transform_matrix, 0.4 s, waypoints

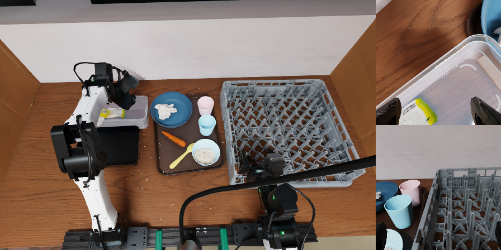R 243 -232 200, 99 9 -8, 9 -99 -7, 91. L 542 254 134, 49 -18 -85, -59 -79 -17, 59. Camera -13 2 849, 50 -1 -87, -3 -100 -1
right matrix: 0.084 0.088 0.993 0.243 -0.062 -0.994 0.093 -0.232 0.994 -0.070 -0.078 0.200; gripper: 0.091
left matrix: 0.646 -0.587 0.487 0.542 -0.583 -0.792 -0.182 0.254 0.493 -0.166 -0.854 0.134; gripper: 0.059

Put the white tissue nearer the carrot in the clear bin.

right matrix: 0.083 0.088 0.993 0.243 -0.063 -0.994 0.093 -0.232 0.995 -0.071 -0.077 0.200
left matrix: 0.799 -0.215 0.562 0.544 -0.230 -0.972 -0.044 0.220 0.556 -0.094 -0.826 0.155
